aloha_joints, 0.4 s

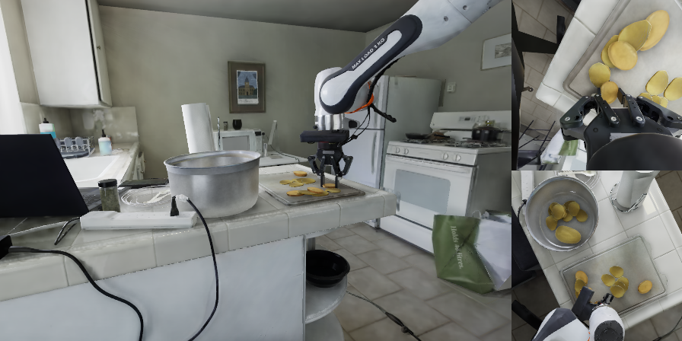R joints 3 18 -9 -110 2 127 72, 605 -60 20, -3 0 -100, 98 18 -3, 42. Camera 219 692 243, 67 -71 -21, -73 -68 -3
[0.058, 0.312, -0.163, -1.927, 0.032, 2.209, 1.258, 0.48]

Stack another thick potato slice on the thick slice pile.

[0.056, 0.266, -0.163, -1.910, 0.030, 2.141, 1.248, 0.38]
